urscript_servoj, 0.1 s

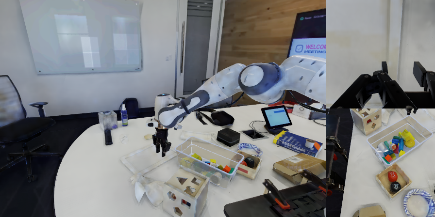R joints 14 76 24 -59 -29 130 -74, 653 370 77, -2 3 -100, -92 -39 0, 46. Camera -151 621 662, 89 -29 -35, -30 -95 1
servoj([0.2376, 1.3230, 0.4272, -1.0381, -0.5031, 2.2611, -1.2983])
rq_move(122)

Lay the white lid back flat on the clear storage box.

servoj([0.2547, 1.3356, 0.4054, -1.0156, -0.5190, 2.2548, -1.2935])
rq_move(124)
